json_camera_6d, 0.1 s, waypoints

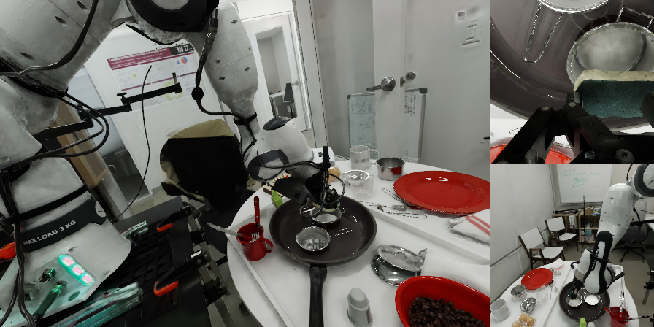R 269 131 657, 56 69 45, -44 -21 87, 58. Camera 506, -26 -90 -35
{"arm": {"position": [0.269, 0.131, 0.657], "rotation": [-0.699, 0.690, -0.189, -0.441, -0.208, 0.873], "gripper": 0.058}}

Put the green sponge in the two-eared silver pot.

{"arm": {"position": [0.262, 0.134, 0.659], "rotation": [-0.701, 0.687, -0.192, -0.444, -0.209, 0.871], "gripper": 0.019}}
